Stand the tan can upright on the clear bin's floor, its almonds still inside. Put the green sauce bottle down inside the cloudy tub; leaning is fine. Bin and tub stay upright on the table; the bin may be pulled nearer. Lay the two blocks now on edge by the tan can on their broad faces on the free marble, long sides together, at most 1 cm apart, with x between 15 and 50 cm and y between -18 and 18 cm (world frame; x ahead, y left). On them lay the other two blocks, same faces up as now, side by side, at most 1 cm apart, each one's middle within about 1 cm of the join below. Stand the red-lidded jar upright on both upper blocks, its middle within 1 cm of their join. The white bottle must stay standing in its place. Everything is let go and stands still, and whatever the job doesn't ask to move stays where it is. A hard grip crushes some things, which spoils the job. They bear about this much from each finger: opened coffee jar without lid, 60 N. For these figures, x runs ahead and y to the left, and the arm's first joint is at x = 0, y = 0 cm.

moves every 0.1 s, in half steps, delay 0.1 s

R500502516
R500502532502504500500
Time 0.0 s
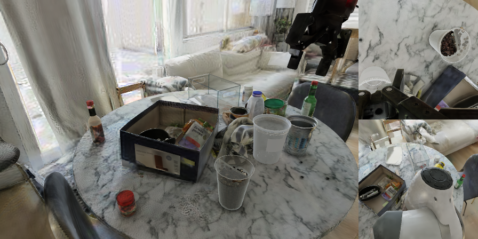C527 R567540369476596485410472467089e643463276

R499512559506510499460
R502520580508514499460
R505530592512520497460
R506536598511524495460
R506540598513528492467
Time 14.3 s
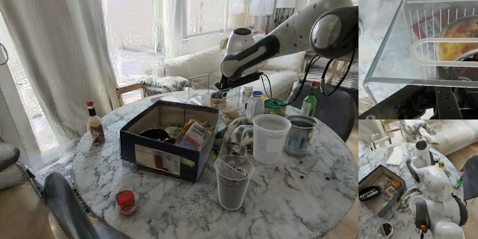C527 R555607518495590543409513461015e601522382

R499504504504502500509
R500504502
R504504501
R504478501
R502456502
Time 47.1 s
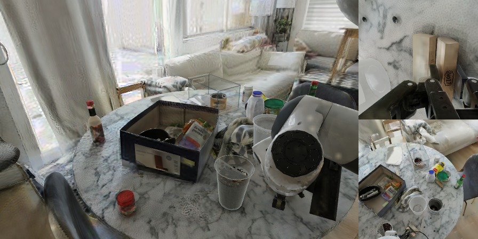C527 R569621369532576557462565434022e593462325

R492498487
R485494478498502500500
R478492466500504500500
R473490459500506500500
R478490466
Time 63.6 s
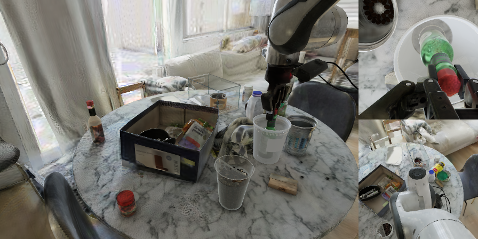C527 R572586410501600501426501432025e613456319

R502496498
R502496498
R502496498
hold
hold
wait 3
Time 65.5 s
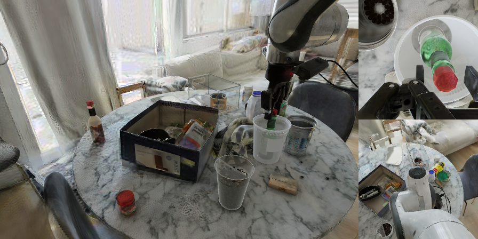C527 R572585410501600501426501432050e614456318

R508442513
R516432530
R532444550500498500500
R544462567
R556484576500492500500
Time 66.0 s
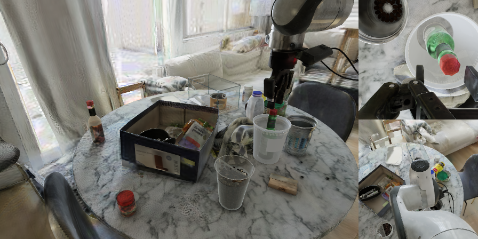C527 R575576414501600501426501433050e616455315

R560502581498490498500
R562520581498488500500
R561532583500488500500
R558542582503488506500
R555546584507488509500
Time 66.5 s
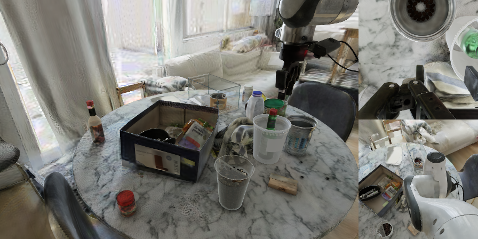C527 R589575426501600502429502430050e616456321

R552552582510488515500
R550556580512488517500
R548560579514488518500
R548564579516488518500
R546568579518488518500
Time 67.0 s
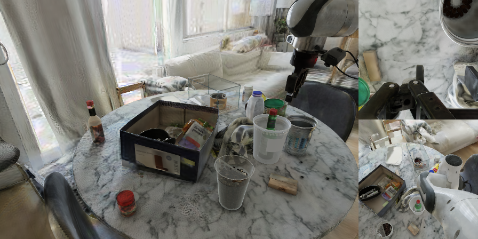C527 R598582437493599507432500426050e615459330

R546570579519488520500
R544574579519490520500
R542576581519490520500
R536578582518490518500
R533582585518490518500
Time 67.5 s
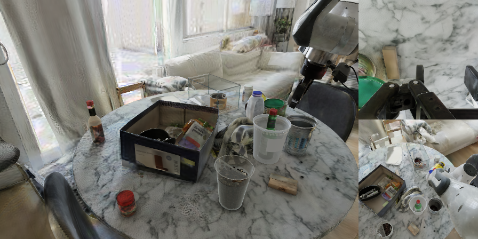C527 R608594448478596517437499422050e616464342

R527584585516492516500
R522584584516492516500
R515568571511494511500
R508562564511496509500
R501554558509498509500
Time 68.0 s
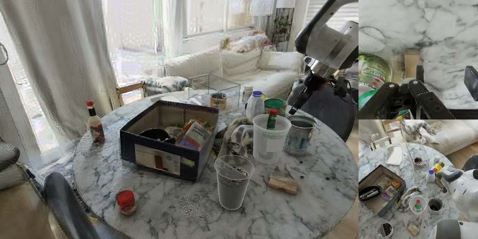C527 R613604457470593521440499420050e619471354

R498550553509498509500
R500546548509498507500
R503540540509500505500
R500536534506500503500
R498534531506500503500
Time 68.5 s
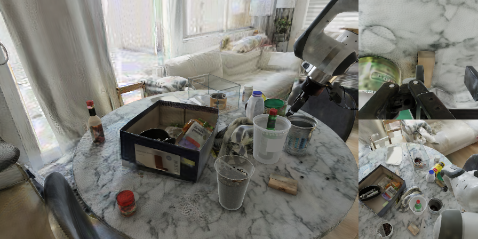C527 R613610463466591523442499419050e621476360

R497534527506502503500
R497534527506502503500
R499536524506502503500
R499532524
R500528520
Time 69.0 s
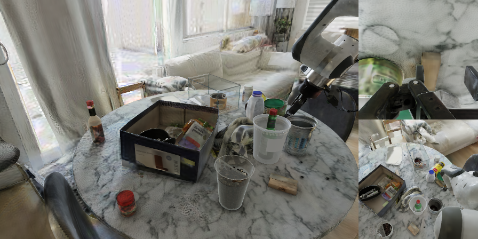C527 R612613465465591524442499419050e621479362

R502524518
R502520516
R502518516
R502518514
R501516512
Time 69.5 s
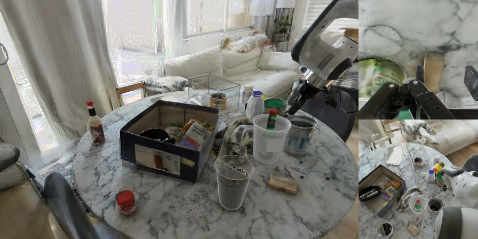C527 R612614466465590525441500419050e622480364

R501512508
R500506504
hold
hold
R500496498
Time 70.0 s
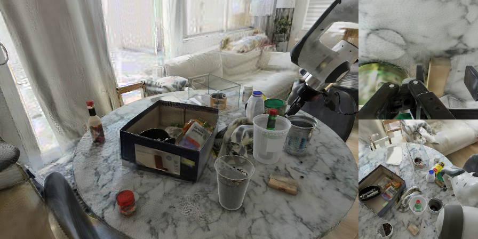C527 R612617468464590527441501419050e622482365

hold
hold
hold
hold
hold
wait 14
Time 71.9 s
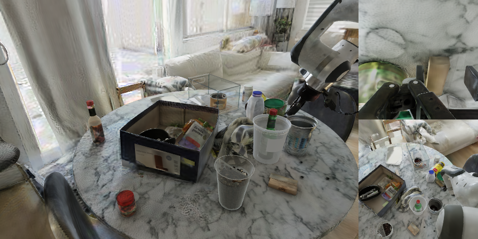C527 R612616467464590527441501419050e623481365

hold
R495508505502500504500
R491514507505500509500
R491516507505500509500
R491522509505500505500
R492526513
R488528516
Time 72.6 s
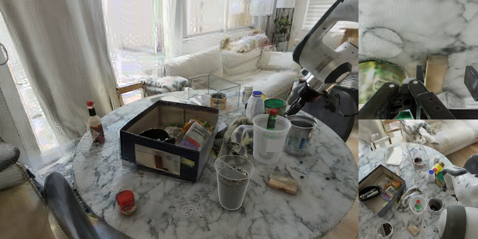C527 R611617467461588529441500419050e624482365

R490526515
R490526519
R493528521
R493526523
R493524525
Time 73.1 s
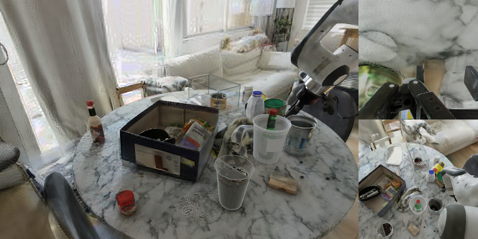C527 R610619466461588528441500419050e624483366

R495520525
R497516523
R497514523
R496514521
R496514519
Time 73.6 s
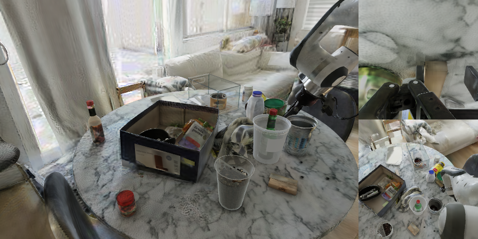C527 R609620468461588529441500419050e624484367

R499512512
R501506508
hold
hold
R500496498
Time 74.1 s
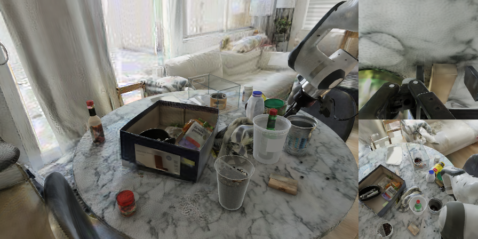C527 R609622470461587529441501420050e624486369

R498496496
R498498496
R500498496
R500498496
R500498496
R500498496
R500498496
R500498496
R500498496
R500498496
R500498496
R500498496
R500498496
R500498496
R500498498500500500460
R500500500500500500460
R500500500500500500460
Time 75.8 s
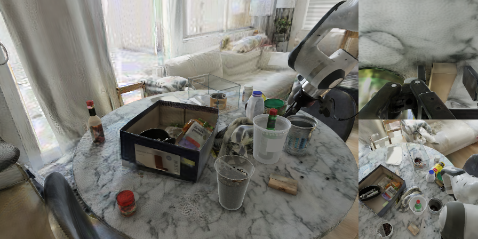C527 R609622470461587529441501419038e624486369

R500502500500500500463
R500502500500500500472
R500502500500500500476
R499488490500500500476
R497474478500500500476
R489454461
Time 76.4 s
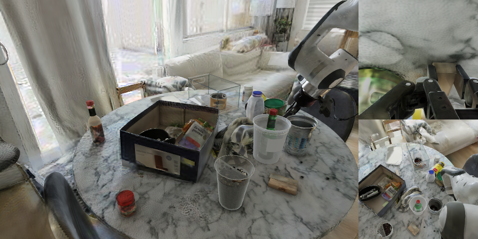C527 R609622469461587529441501419025e624485368

R480438450
R468428439500510498490
R464424434498520498490
R459426430496532497490
R457426431495542495490
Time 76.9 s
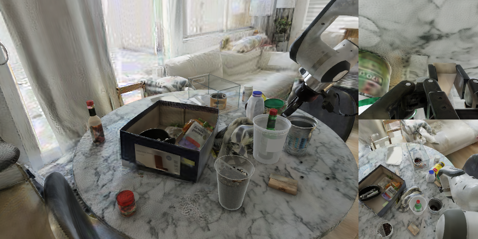C527 R604611460463588531436501423025e621475358

R457430431493550495490
R457430433493554495490
R460434436491558495490
R464436440491558495490
R471442447489554495490
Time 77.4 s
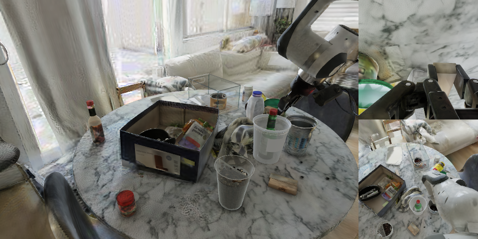C527 R596599449478590537415501448025e613466345

R481456460492542497490
R484460466494538497490
R491468475496532499490
R487468475494534499490
R485472480496530499490
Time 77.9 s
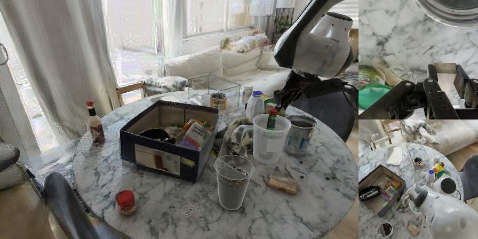C527 R593594442488593536406501467025e610461335

R481468476494532499490
R483472478494528501490
R480464470492538501490
R477456462488546499490
R474448455486554500490
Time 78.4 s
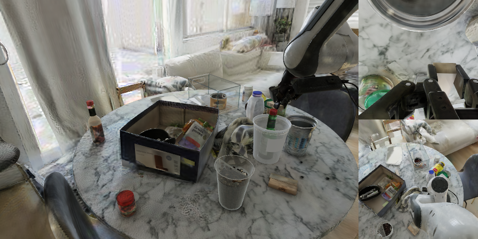C527 R589589437496594533401501487025e612458328

R472440449486558500490
R472436449488558499490
R474434453490558499490
R474434451490558499490
R471432447492558499490
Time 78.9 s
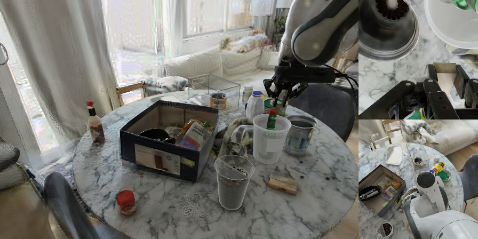C527 R583582426504597524402499518025e618456319

R471434445496554497490
R471436441498550496490
R474440439501538496490
R476444434505526495490
R481454428509516493490
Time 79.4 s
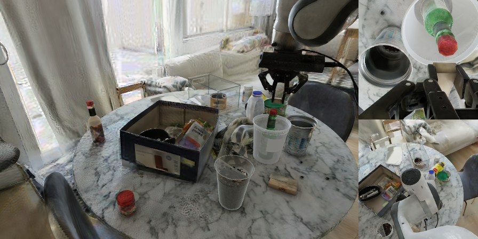C527 R575572411509598517411500546025e625455308

R482460420511512493490
R486472415513508490490
R489480413515506490490
R496496416519506490490
R498506418521506489490
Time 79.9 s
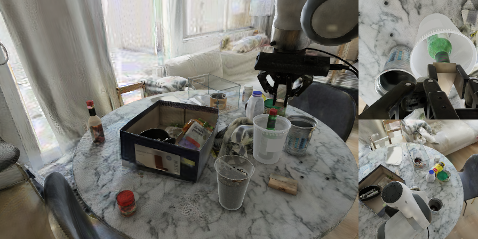C527 R570569395513597522413501548025e631455297

R503522423521506489490
R503532429521504489490
R505542439521504491490
R504550447521504493490
R503558455522502495490
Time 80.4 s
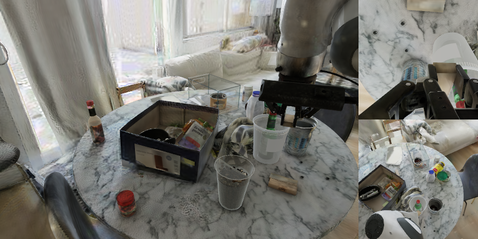C527 R571576380520593530413503549025e634457290

R501562462520502496490
R500566470518502496490
R499572476516502496490
R498578480512502499490
R494584483510502499490
